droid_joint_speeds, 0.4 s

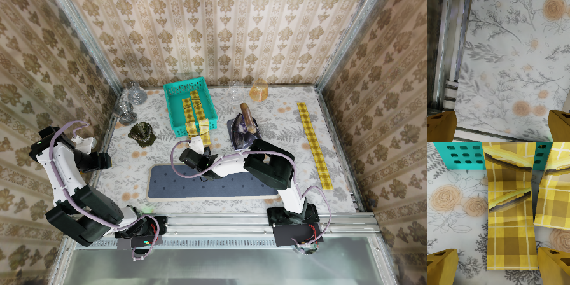R joints 60 118 65 4 35 35, 306 75 26, 76 21 -62, 25 -97 -2, 64. L joints 35 76 68 -72 6 28, 203 444 157, 19 3 -98, 18 -98 1, 70. Camera -124 1 852, 50 -1 -87, -7 -100 -3

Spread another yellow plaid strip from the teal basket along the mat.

[0.00, 0.00, -0.02, 0.02, -0.01, -0.01, 0.31, 0.00, 0.00, 0.00, 0.00, 0.00, 0.00, 0.24]
